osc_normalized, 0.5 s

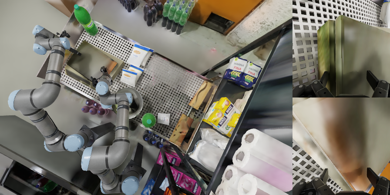R 555 394 112, 39 38 -84, 39 75 53, 87. L 545 694 106, 15 -58 -80, -1 -81 59, 87. Camera 493 -39 1333, 6 5 -100, 58 -81 -1

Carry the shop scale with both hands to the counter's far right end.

[0.002, -0.014, 0.003, 0.000, 0.000, 0.000, -1.00, 0.002, 0.012, 0.005, 0.000, 0.000, 0.000, -1.00]
